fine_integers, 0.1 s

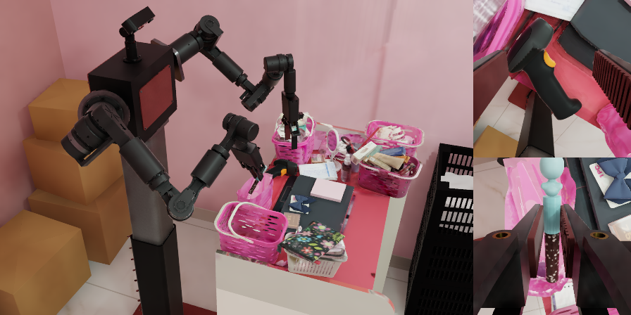R 412 0 186, 13 47 -88, 97 -25 1, 14. L 462 281 173, 8 0 -100, 57 -82 4, 71. Camera 869 -1471 1321, -29 77 -56, 94 35 0
41201,4,18640,-21955,-17083,-5714,1391,46195,28110,17305,29737,9369,1154,7103

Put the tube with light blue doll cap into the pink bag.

40869,624,13913,-21996,-17056,-5638,988,44245,29348,17066,28213,13348,275,7240
